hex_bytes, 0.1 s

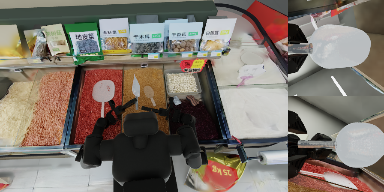R -22 1077 549, -98 -6 21, 4 91 42, 49. L -77 1054 605, 84 -39 37, -22 -88 -42, 24. Camera 1281, -1 85 52, 100 1 0

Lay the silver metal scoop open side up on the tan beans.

8037EF8858247F38078E4800800800800800800FEE
